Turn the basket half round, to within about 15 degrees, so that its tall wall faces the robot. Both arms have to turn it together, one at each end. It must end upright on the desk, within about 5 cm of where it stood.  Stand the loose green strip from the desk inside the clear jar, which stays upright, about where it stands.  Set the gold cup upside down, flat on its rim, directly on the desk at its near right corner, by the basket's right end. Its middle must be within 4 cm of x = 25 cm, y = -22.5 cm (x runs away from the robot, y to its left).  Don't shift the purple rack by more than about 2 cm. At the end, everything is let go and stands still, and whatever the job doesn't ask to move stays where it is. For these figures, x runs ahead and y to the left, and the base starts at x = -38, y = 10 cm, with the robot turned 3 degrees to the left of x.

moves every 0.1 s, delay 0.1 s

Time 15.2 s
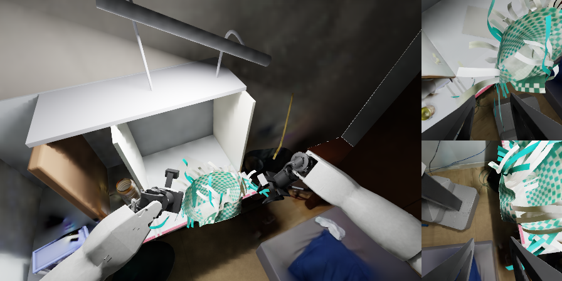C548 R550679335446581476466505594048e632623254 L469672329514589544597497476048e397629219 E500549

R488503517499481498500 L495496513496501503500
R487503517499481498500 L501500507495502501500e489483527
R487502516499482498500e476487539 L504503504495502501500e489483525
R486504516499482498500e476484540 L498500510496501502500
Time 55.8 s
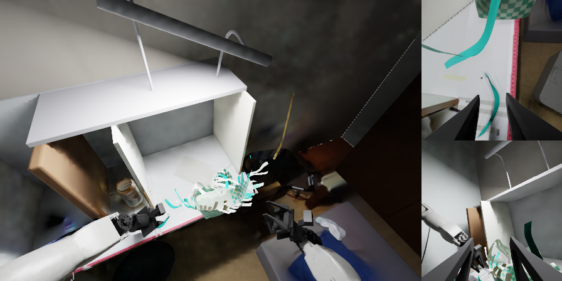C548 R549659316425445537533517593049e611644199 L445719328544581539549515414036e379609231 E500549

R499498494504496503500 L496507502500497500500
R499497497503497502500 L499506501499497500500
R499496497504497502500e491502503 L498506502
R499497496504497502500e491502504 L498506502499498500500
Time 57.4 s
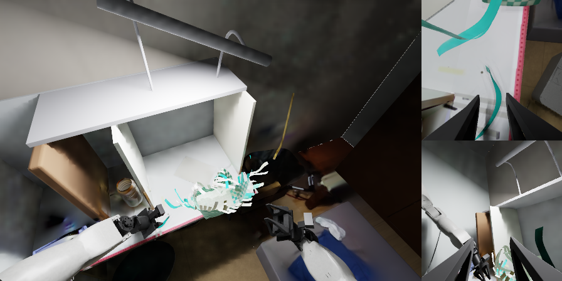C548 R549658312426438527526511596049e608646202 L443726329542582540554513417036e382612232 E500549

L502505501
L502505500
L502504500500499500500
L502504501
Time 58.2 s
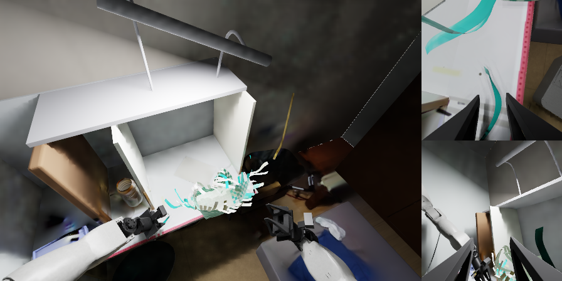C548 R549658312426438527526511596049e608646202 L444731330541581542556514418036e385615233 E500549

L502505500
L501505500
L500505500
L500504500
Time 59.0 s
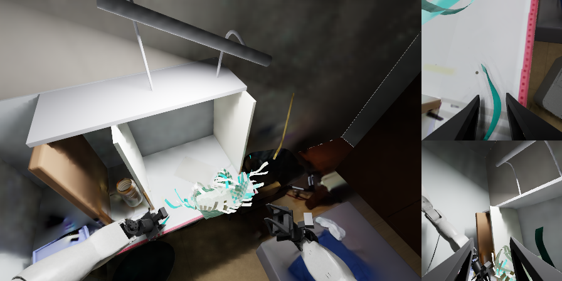C548 R549658312426438527526511596049e608646202 L444735330541581542556514418036e388618233 E500549

L500503500
L500503500
L500503500
L501503500
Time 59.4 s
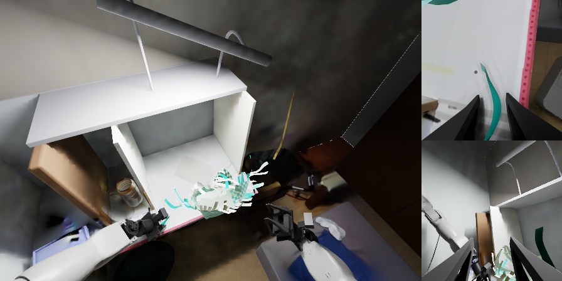C548 R549658312426438527526511596049e608646202 L444737330541581542556514418036e389619234 E500549

L501503500
L500500500
L500500500
hold
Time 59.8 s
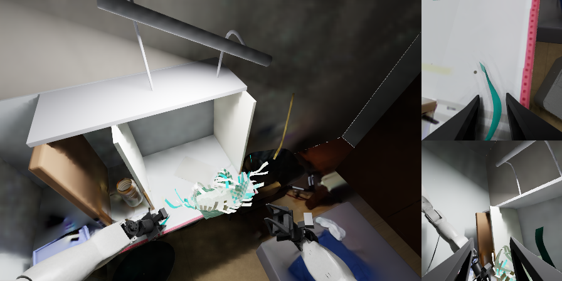C548 R549658312426438527526511596049e608646202 L444737330542581542556514418036e389619234 E500549

hold
L500498500
L500496500
L500496500
L498498500
L498498500
L498498500
L498498499
L500498500
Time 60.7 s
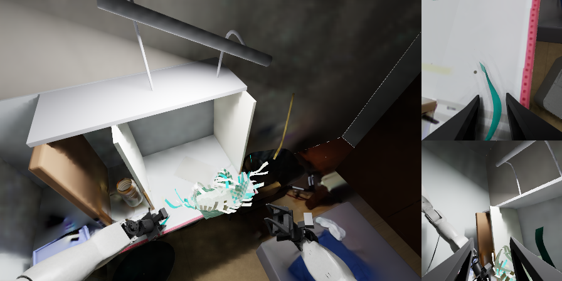C548 R549658312426438527526511596049e608646202 L444737330541581542556514418036e389619234 E500549

hold
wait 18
L499498500500500499495
L499498500500500499495
L500498500500499500492
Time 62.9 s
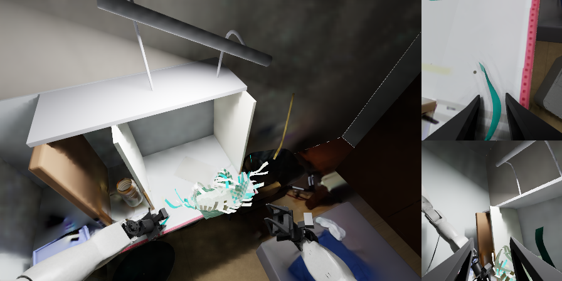C548 R549658312426438527526511596049e608646202 L444737330541581541555514418032e389619234 E500549

L500498501500500500492
L500498501500500499492
L500497501500500499492
L500497500500500500492
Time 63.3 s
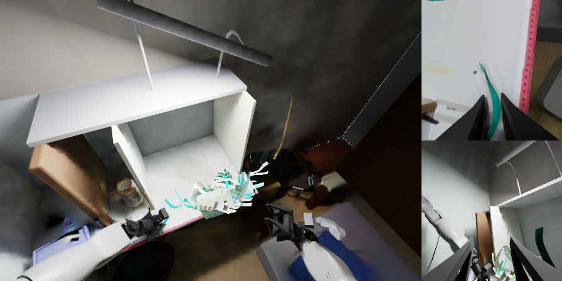C548 R549658312426438527526511596049e608646202 L444737330541581542555514418021e389619234 E500549

L500498500500500500492
L500498501500500500493
L500498500500500500495
L500498500500500500495
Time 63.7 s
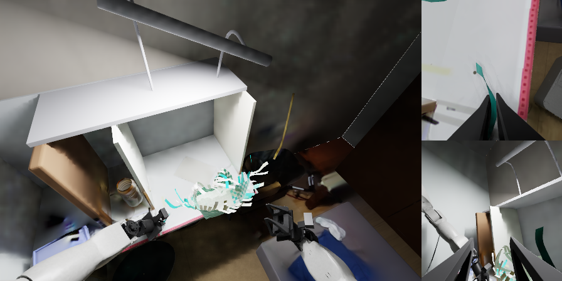C548 R549658312426438527526511596049e608646202 L444737330541581542555514418009e389619234 E500549

L500498500500500500495
L499499500500500500495
L500499500500500500496
hold
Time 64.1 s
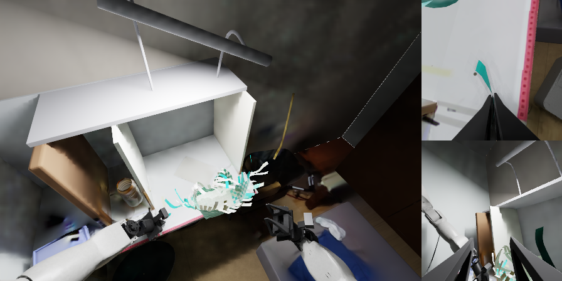C548 R549658312426438527526511596049e608646202 L445737330542581542555514418004e389619234 E500549

hold
L499498500500500500506
L499498500
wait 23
L502496502500491500500
L505495503500483500500
L508496499500481500500
L512496498500482499500
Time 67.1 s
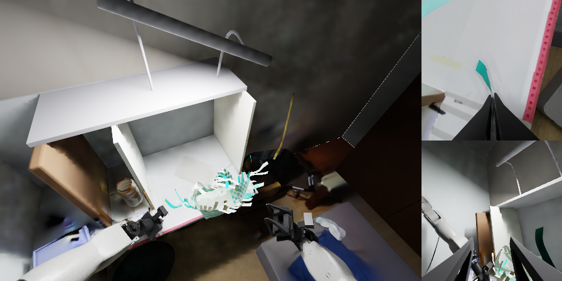C548 R549658312426438527526511596049e608646202 L443736331531581549570515430004e390621231 E500549

L513496501500482499500
L513496504500482499500
L512496506500481498500
L512497506500481498500
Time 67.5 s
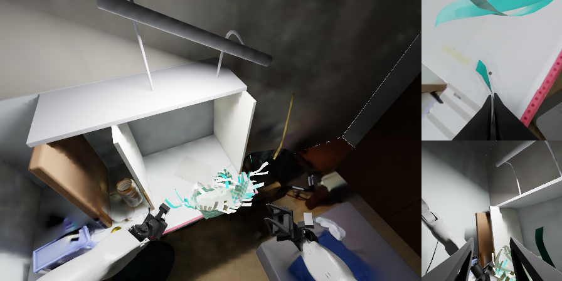C548 R549658312426438527526511596049e608646202 L444735334517581557587515453004e394626227 E500549

L512499507499482499500
L512499507499482499500
L511499510500481498500e530521492
L510500511500481499500e533522493
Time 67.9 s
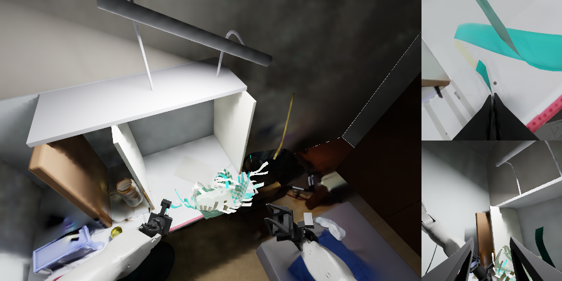C548 R549658312426438527526511596049e608646202 L446734338501580559597515478004e403632225 E500549

L512504508500482499500
L512505506499486498500
L509502506499488498500
L504499509500490499500
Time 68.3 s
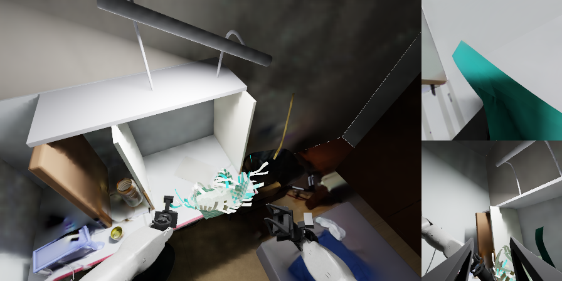C548 R549658312426438527526511596049e608646202 L450737341490581557599513500004e413639225 E500549

L502499509501491500500
L502500508500491500500
L502501507500491500500
L505501505499493499500
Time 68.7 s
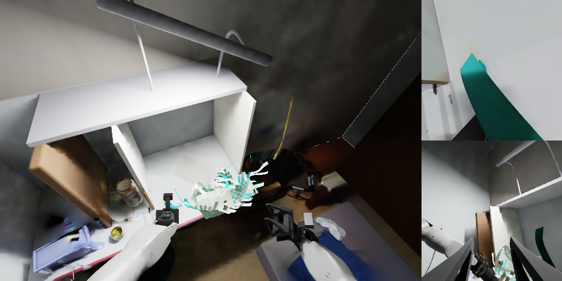C548 R549658312426438527526511596049e608646202 L448737344481580556598514513004e419642226 E500549

L504500503499497499500
L503499501
hold
hold
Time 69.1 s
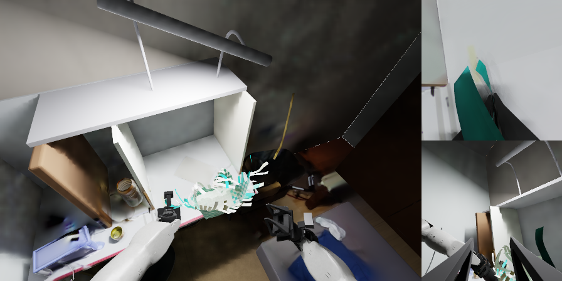C548 R549658312426438527526511596049e608646202 L449737346480581555598514516004e421643227 E500549

L500498501
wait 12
L500498500
hold
hold
L500498500
L500498500
hold
hold
hold
L500498500501500500534
L500498500500500500534
L499498499500500500521
L499498500
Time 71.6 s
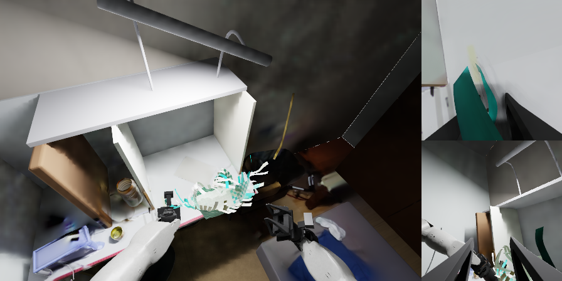C548 R549658312426438527526511596049e608646202 L449737346480581555598513516036e421643227 E500549

L500498500
L500498500
L499497501
L500485496502502499500
L501474491503504498500
L497479486505509496500
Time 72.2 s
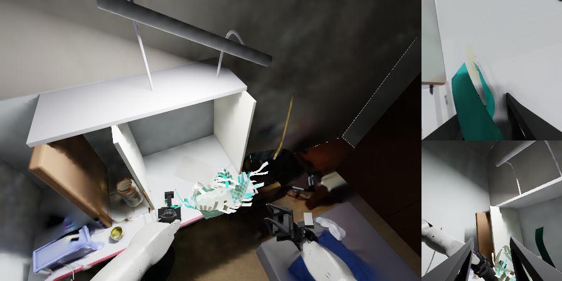C548 R549658312426438527526511596049e608646202 L452733344484580558599511513037e418641224 E500549

L489489484507512494500
L483496482507514495500
L485499480507514495500
L487498482507514495500
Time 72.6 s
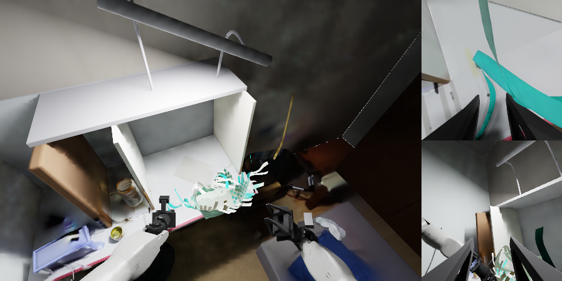C548 R549658312426438527526511596049e608646202 L449730339501575566600501497036e407636218 E500549

L490495485508514494500
L491496484508514494500
L488496485508514494500
L489498483507515494500
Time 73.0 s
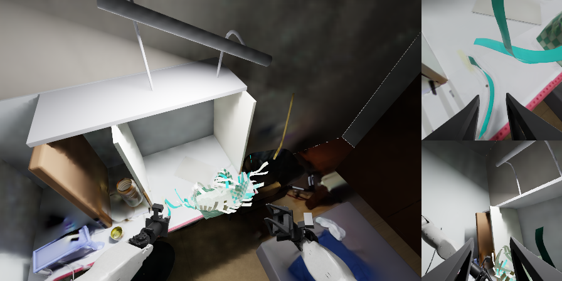C548 R549658312426438527526511596049e608646202 L448728333527563573596491473037e397630213 E500549

L487500483507514495500e490490491
L488503486507513495500e497496494
L491508487507512494500
L495512492504508497500
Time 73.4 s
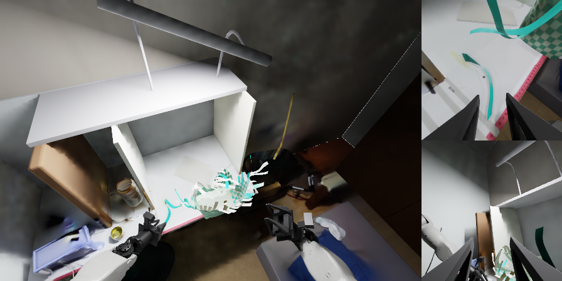C548 R549658312426438527526511596049e608646202 L445729327545553572588487455036e394627211 E500549

L498512498502504499500
L502507503502502498500
L504500505
L503501503501501499500
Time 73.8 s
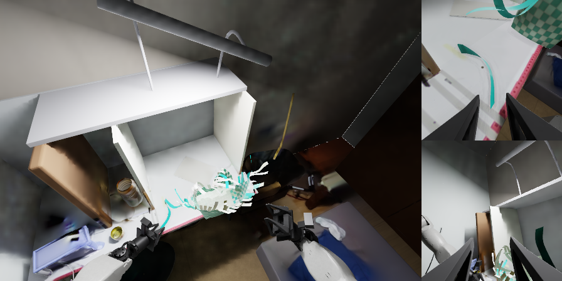C548 R549658312426438527526511596049e608646202 L443734325550550571585486449036e397629212 E500549

L500504501501502500500
L500506501
L502506501501502499500
L503503501
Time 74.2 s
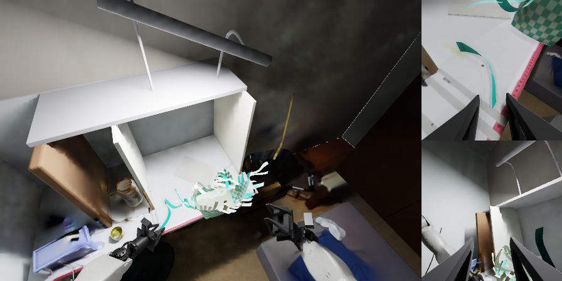C548 R549658312426438527526511596049e608646202 L443736325553548570583486447037e398631213 E500549

L502501502
hold
hold
hold
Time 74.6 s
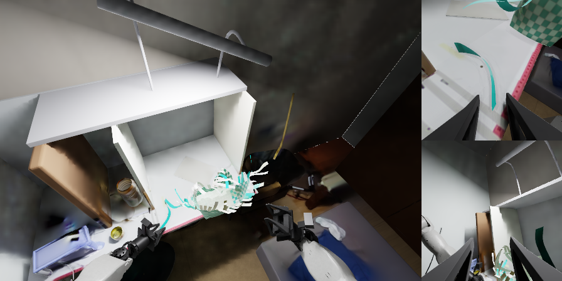C548 R549658312426438527526511596049e608646202 L444736326553547570583486446037e399631214 E500549

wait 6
L501499499500500500495
L501499499500500500495
L501499498500500500492
L501498499500500500492
L501498500500500500492
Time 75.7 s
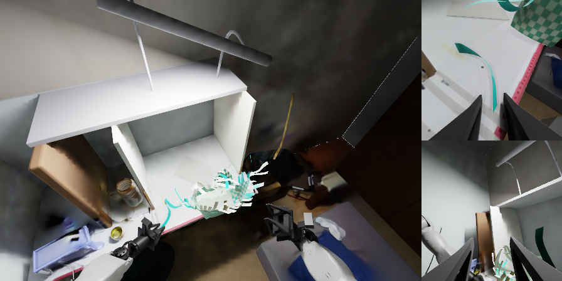C548 R549658312426438527526511596049e608646202 L443736326553547570583487446027e400631214 E500549

L501498500500500500492
L500498500500500500492
L500497500500500500492
L500497500500500500493
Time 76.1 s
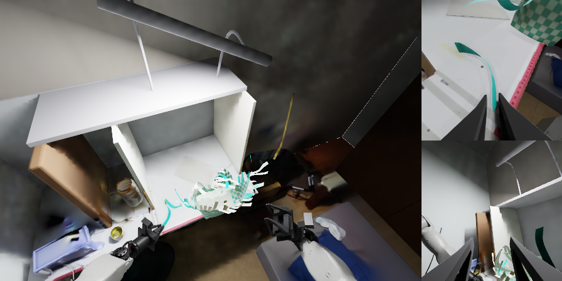C548 R549658312426438527526511596049e608646202 L444737326553548570583487446015e400631214 E500549

L499498500500500500495
L498498501500500500495
L499497501501500500495
L499497501
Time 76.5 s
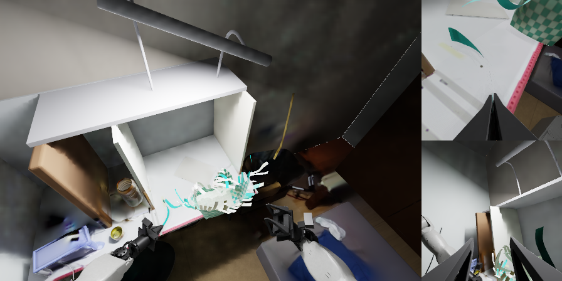C548 R549658312426438527526511596049e608646202 L444737326553548570583486446002e400632214 E500549

L499498500
L499497501
L499498501
L499498501
L500498501
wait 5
L500498500
L500498500
hold
L500498500
L500498500
L500498500
L500498500
L500498500
L500498500
L500498500
L500498500
hold
L500498500
L500498500
hold
hold
hold
hold
L502476493499500499500
L505455485499499498500
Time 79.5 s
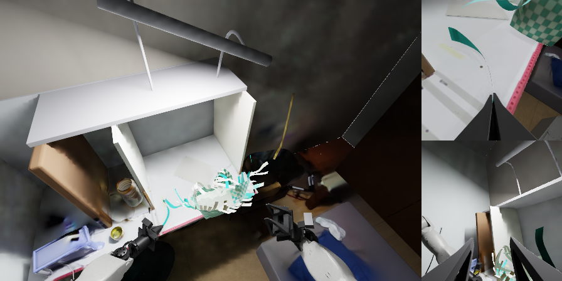C548 R549658312426438527526511596049e608646202 L445735325553548570583486447002e397630213 E500549

L499452484498495493500
L488462490495489489500
L487475493494488487500
L493480494495489486500
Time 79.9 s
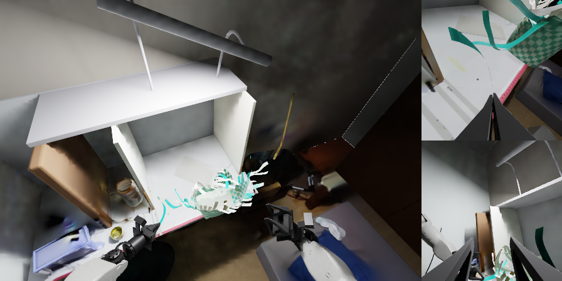C548 R549658312426438527526511596049e608646202 L442718323550543575586472458001e390623205 E500549

L494483497495489486500e500497482
L495483498494489486500e501497483
L494484497494488485500
L493484498495488486500
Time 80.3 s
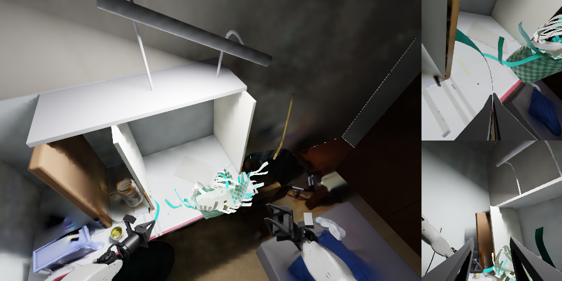C548 R549658312426438527526511596049e608646202 L440711323548538579584454472001e388621200 E500549

L490484499495488486500
L487485500494486486500
L485485501494486487500
L483486501494485488500
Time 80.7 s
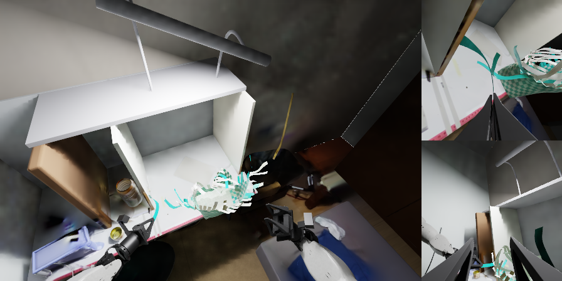C548 R549658312426438527526511596049e608646202 L440702323543532584573432489002e389620194 E500549

L481487501493485488506
L482488500493486487500
L483489499493486487500e506499482
L484491498493486487500e508501481
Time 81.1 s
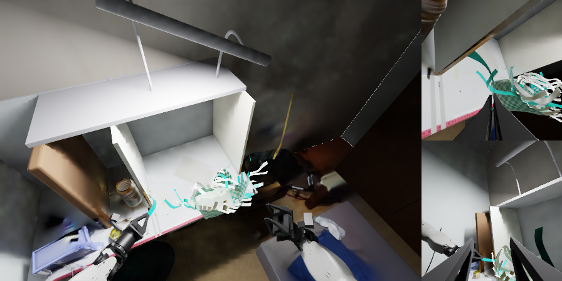C548 R549658312426438527526511596049e608646202 L434694325534530589559419505003e389620189 E500549

L487492497493485487500
L489493496492486487500
L487490497493486487500
L487489498493487487500
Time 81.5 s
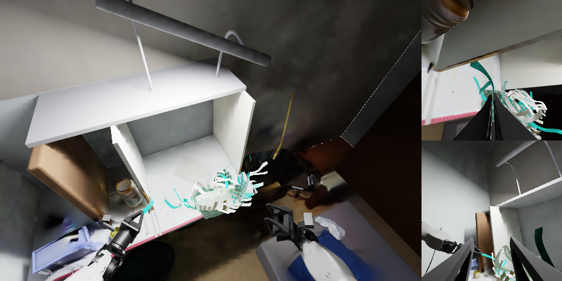C548 R549658312426438527526511596049e608646202 L431689326524531592538410521003e392621183 E500549

L488490498493487486500
L489489499494487486500
L491487499495487486500
L495485500495488486500e529515481
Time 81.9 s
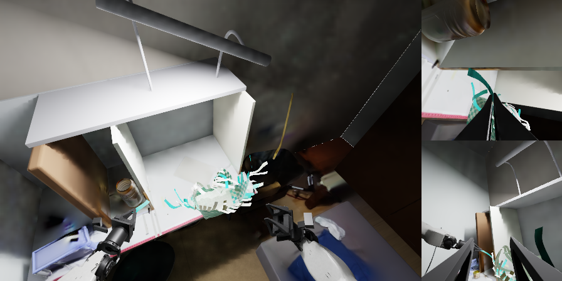C548 R549658312426438527526511596049e608646202 L424685326512536592515407534002e397623178 E500549

L496483501496489485500e537520480
L496484501495487483500e543522481
L499487499495487483500
L499486500496488484500
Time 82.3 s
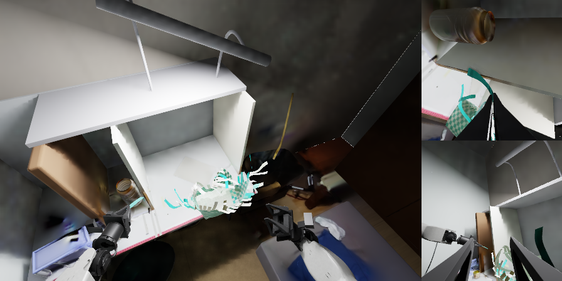C548 R549658312426438527526511596049e608646202 L421679327504540591489409540002e408629173 E500549

L495485501496488485500e546521492
L492482503496487486500e554525495
L494482503495486483500e561527499
L499482503495485481500e562526505
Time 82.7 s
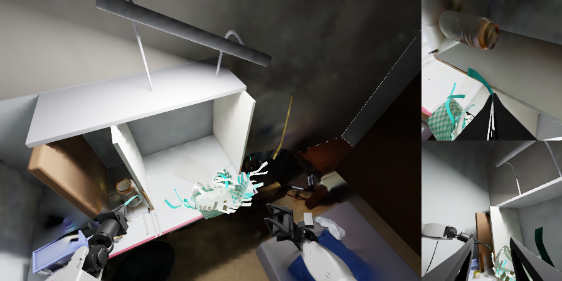C548 R549658312426438527526511596049e608646202 L418676326499545589472414543002e420634171 E500549

L496479505496484481500e559524510
L493478506496484481500e555521515
L496479506496485481500e553519520
L497479506497486483500
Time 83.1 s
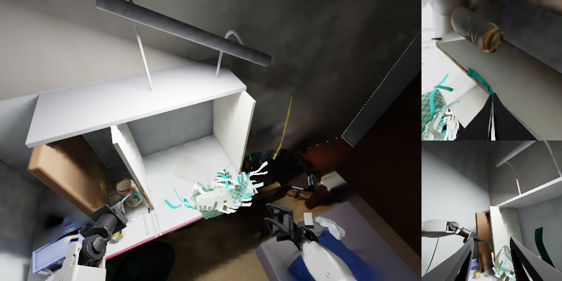C548 R549658312426438527526511596049e608646202 L415671327493553584445427541002e439643174 E500549

L497480506498487484500
L495482505497489485500e544512529
L491481505497488486500e549512535
L495481506497486484500e549511539
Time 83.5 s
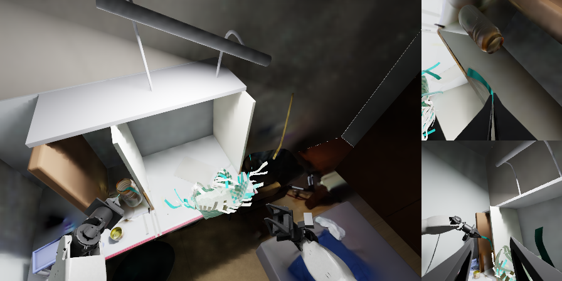C548 R549658312426438527526511596049e608646202 L411665328489561579423445532002e454648184 E500549

L503485507499492489500e529505526
L503490506501498496500
L499497501
L498499499
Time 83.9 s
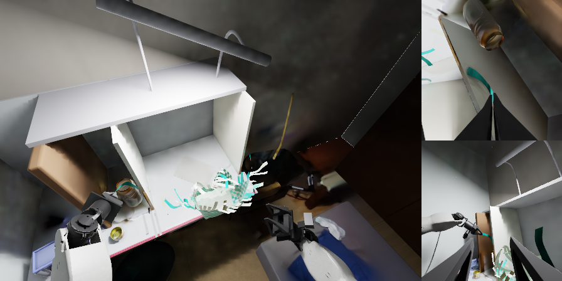C548 R549658312426438527526511596049e608646202 L412661330490562578415453526002e463651192 E500549

L500498499
L500498499
hold
L499498500
L500498500
L500497500
L500498500
hold
hold
L500498500
L500498500
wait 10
L497498506498499508500
L495498511496499515500
L495497515495499518500
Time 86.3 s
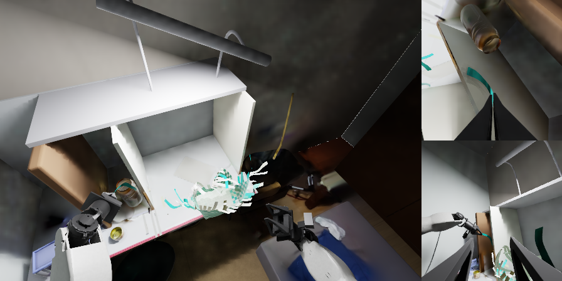C548 R549658312426438527526511596049e608646202 L411662331483563576421446528002e461651193 E500549

L493497516496499518500e488500512
L492498518496499518500e486500514
L495499520496499517500
L496500522496499516500
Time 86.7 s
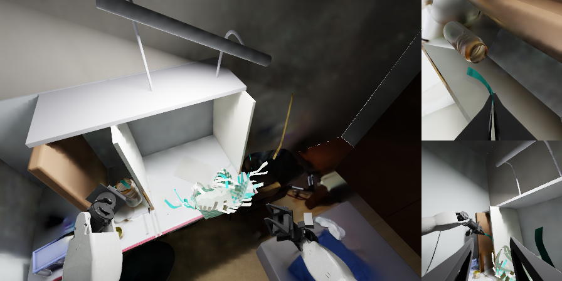C548 R549658312426438527526511596049e608646202 L409662336468563571434432531002e456651196 E500549

L493499521497499515500
L495499518497499512500
L497499514498499509500
L497499512499500507500
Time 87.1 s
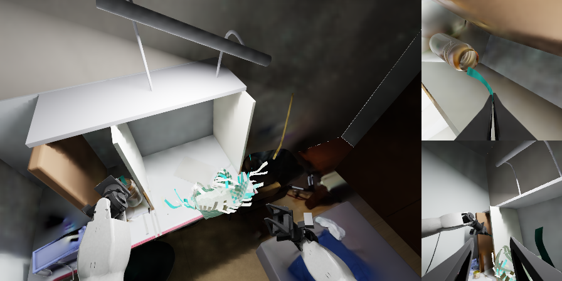C548 R549658312426438527526511596049e608646202 L407663344455559567448422534002e451651202 E500549

L498499510499500505500
L499499509498499505500e505499511
L499498509499499505500e508500511
L501499510499500504500
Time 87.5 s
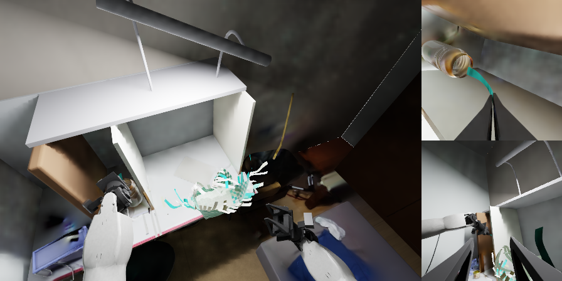C548 R549658312426438527526511596049e608646202 L405663347449556565455418535002e449652205 E500549

L503501508499500504500
L501499505499500503500
L501498503e506499503
L500496502e507499502
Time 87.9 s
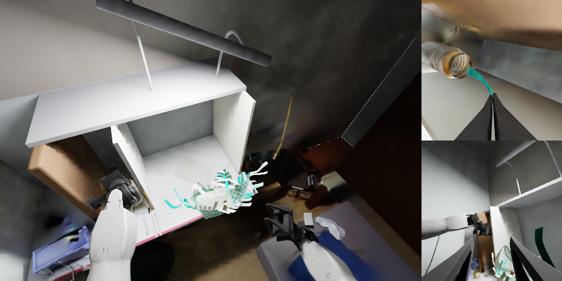C548 R549658312426438527526511596049e608646202 L406664349448556565457417537002e450652207 E500549

L501497502
L503499501
L502499501
hold
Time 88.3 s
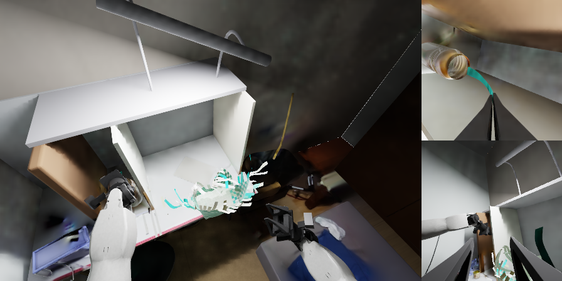C548 R549658312426438527526511596049e608646202 L406664349448555565458417536002e450652208 E500549

hold
L501498500
hold
hold
hold
hold
hold
L500498500
hold
hold
hold
L500498500
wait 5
L500498500
L496509502495505500500
L492520504490511500500
L487525505487513501500
L484522506488512502500
